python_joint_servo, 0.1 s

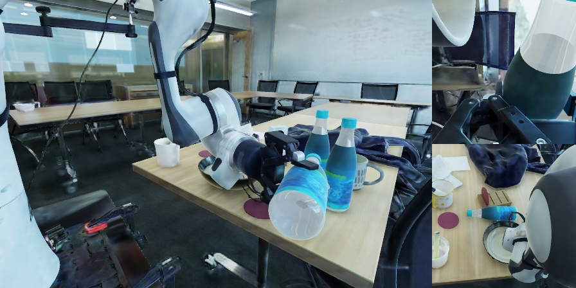R joints 21 34 -15 -131 -69 92 -109, 400 -227 155, -19 -98 0, 0 0 100, 66. Camera 91 -380 325, 60 74 -30, 78 -62 0
arm.servo_j([0.359, 0.601, -0.257, -2.285, -1.208, 1.605, -1.911])
arm.gripper.move(0.066)

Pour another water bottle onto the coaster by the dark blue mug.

arm.gripper.move(0.026)
